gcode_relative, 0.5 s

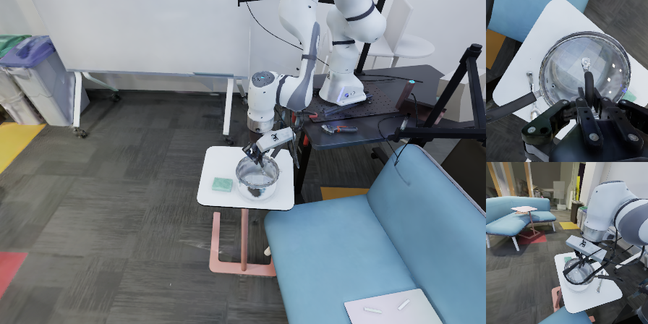R 468 341 158, 0 -1 -100, 93 36 -1, 13. Camera 662 1035 873, -13 -69 -71, -98 19 0

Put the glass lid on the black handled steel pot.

G91 G1 X-0.1 Y0.1 Z0.0 A0.0 B0.0 C0.0 S0.2
